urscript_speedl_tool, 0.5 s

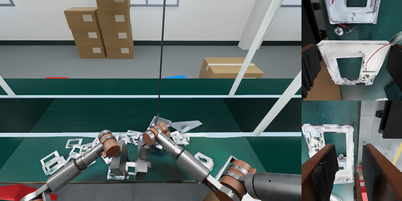R -64 759 323, -20 98 -1, 2 -1 -100, 23. L -130 783 350, 20 98 0, 0 0 100, 65. Base. Camera 865, 0 66 75, 100 0 0

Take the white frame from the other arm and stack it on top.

speedl(in_tool([0.000, 0.000, 0.000, 0.00, 0.00, 0.00]), a=5) # right
rq_move(176) # right
speedl(in_tool([0.209, -0.009, 0.008, -0.07, -0.37, 0.01]), a=5) # left
rq_move(38) # left
set_base([0.000, 0.000, 0.008])
